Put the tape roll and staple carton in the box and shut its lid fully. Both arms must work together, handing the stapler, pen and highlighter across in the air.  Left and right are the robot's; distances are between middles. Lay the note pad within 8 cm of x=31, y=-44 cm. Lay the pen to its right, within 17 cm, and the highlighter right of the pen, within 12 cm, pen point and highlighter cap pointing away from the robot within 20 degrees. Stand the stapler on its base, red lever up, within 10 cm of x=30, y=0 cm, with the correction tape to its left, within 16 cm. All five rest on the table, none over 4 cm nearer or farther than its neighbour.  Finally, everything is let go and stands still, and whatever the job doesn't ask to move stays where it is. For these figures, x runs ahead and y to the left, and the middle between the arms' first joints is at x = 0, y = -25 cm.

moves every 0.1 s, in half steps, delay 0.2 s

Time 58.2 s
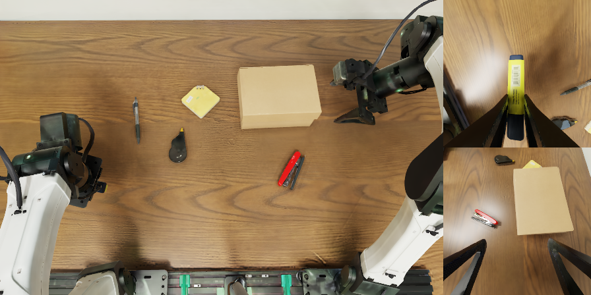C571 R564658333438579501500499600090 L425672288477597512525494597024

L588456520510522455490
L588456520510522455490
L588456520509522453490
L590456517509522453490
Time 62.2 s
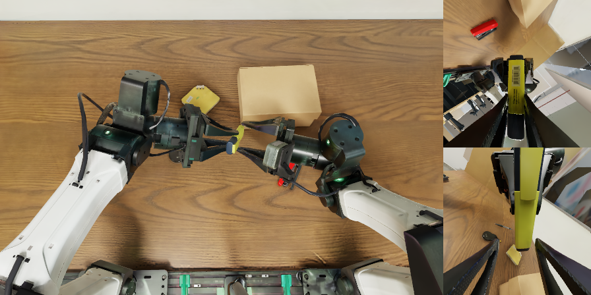C571 R509646308404507527515433573053 L508636302595531504519434572023

R495484513504506504492
R495486511502506502500
R495486509502506502500
R495486509502506502500
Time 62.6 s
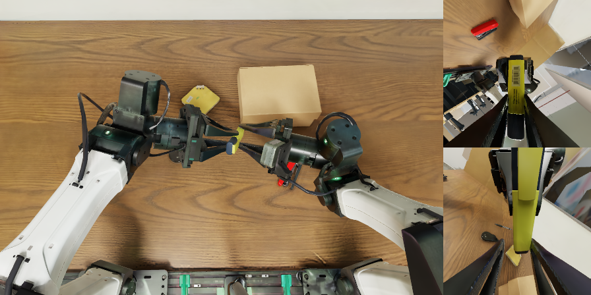C571 R509646308404507527516433573037 L508637302595531504519434572023

R497486508502504502463
R499486506502504502463
R500490500502500502478 L502496504
R500490500502500502478 L500496504
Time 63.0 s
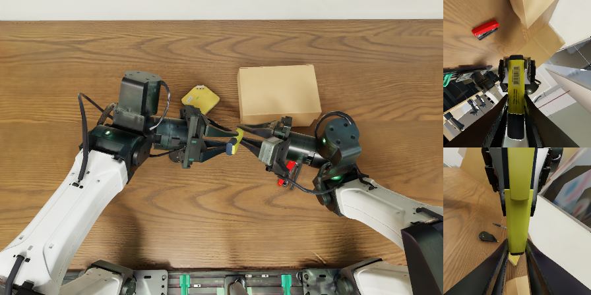C571 R508646309405507529517433572023 L508637301595531504519434573023

R500492498502500502478 L500496504
R500492498 L502496502
R500492498 L500496504
R500492498 L500498502
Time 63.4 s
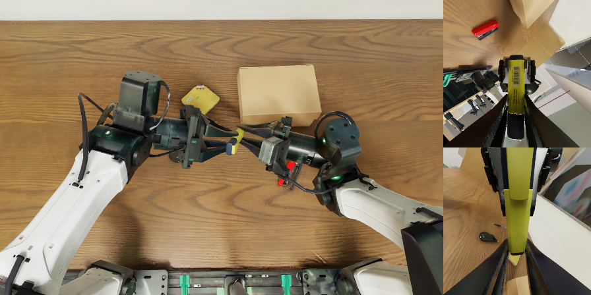C571 R508646310405507529518434573023 L508637301595531504519434573023

R498494498
R498494498
R500494498
R500494498
R498494498
R498496498 L500498502500500500528
R498496498 L500498502500500500528
L500498502500500500522
R502510502
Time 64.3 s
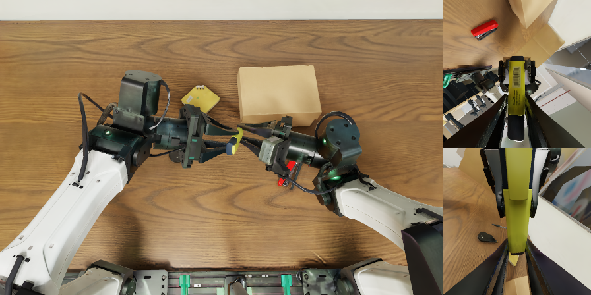C571 R508644309405505529518432571023 L508637302595531504519433572039

R502512502
R502512502
R502512502 L474490501
R502510502 L448482499
R526510495490506497490 L428472503510502503500
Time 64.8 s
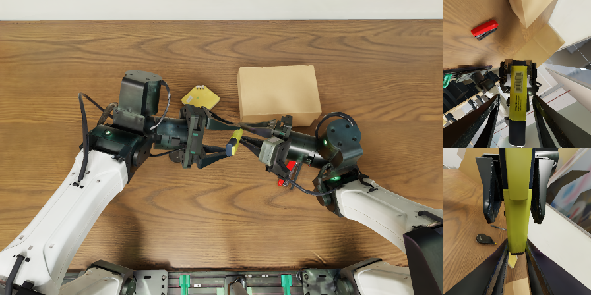C571 R508643309404504529518432571023 L508637301595532503519435573050

R547508489483514496490 L421466510522506504500
R565502484479522494490 L424480521536514515496
R568506479475528492490 L427498533545520526500
R571514483471532493490 L430518545552522535500
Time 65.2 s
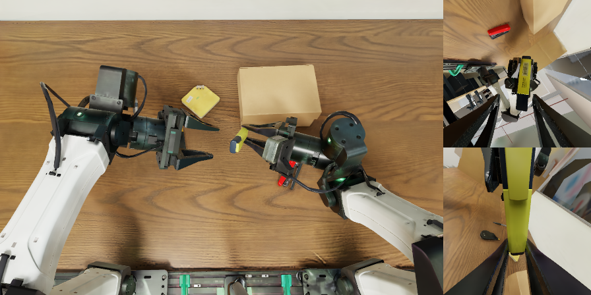C571 R512645309406509533520437575023 L497635300593538501522444580050

R571518489471534491490 L426536547552522541500
R574522493471536491490 L426548545545522546500
R572524493471536491490 L426556543537520549500
R572524493471536491490 L426562541531518549500
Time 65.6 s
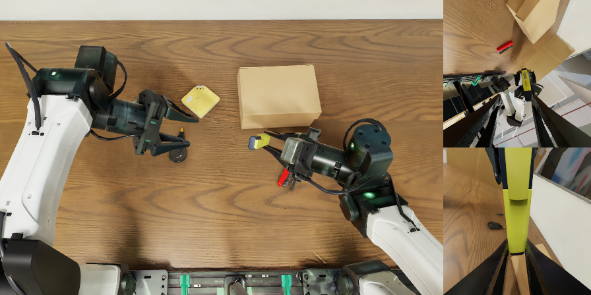C571 R523646306413522544529451582023 L487636305586551500538436567047

R572522495471536489490 L425564537527516550500
R572516499475534488490 L425566535525514550500
R571506505479534488490 L425566535523514550500
R571504505481534488490 L425568535523512550500
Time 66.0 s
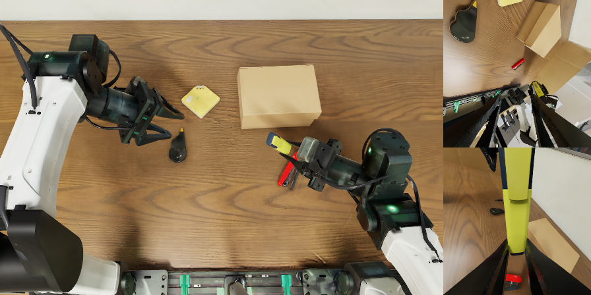C571 R534652303424538553543469585023 L478645312572569502558438553047

R571508503479532486490 L425568535521512550500
R570512501479532486490 L425572531519512550500
R570512501479532486490 L424578525515510551500
R572516501478530484490 L425586517511510551500
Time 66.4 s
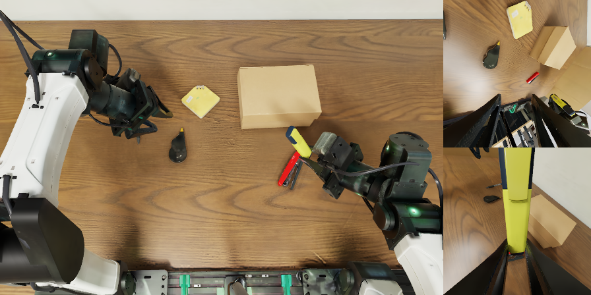C571 R545655302437553557557482580023 L469653319554583508575447540047

R572516501476530484490 L427588513509510551500
R572520501474530484490 L429590511509510553500
R572524499472530485490 L429588509509510553500
R572526499472530485490 L432588505509510553500
